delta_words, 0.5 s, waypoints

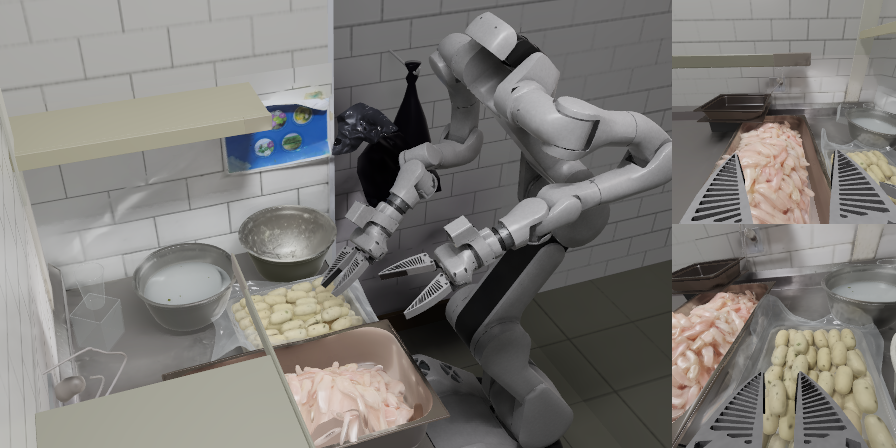R -10 1201 1489, -62 61 -49, -51 16 84, 41. L 126 1058 1285, -88 35 -32, -34 -1 94, 119. Camera 1345, 0 56 83, 100 0 0

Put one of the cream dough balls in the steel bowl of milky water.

R right 15 down 15 near 12 tipaway 5 ccw 1 tipleft 9 open 1
